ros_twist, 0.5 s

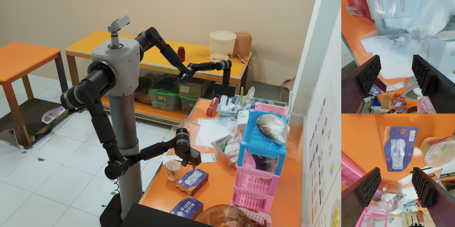R 551 -293 193, 9 29 -95, -95 32 0, 47. L 591 379 195, 1 -10 -99, 100 -6 1, 47. Camera 861 -1478 1359, -28 78 -56, 94 34 0

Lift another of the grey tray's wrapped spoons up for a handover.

right_twist: {linear: {x: 0.000, y: 0.000, z: 0.000}, angular: {x: 0.00, y: 0.00, z: 0.00}}
right_gripper: {position: 0.048}
left_twist: {linear: {x: -0.036, y: 0.256, z: -0.014}, angular: {x: 0.19, y: 0.01, z: 0.08}}
left_gripper: {position: 0.048}
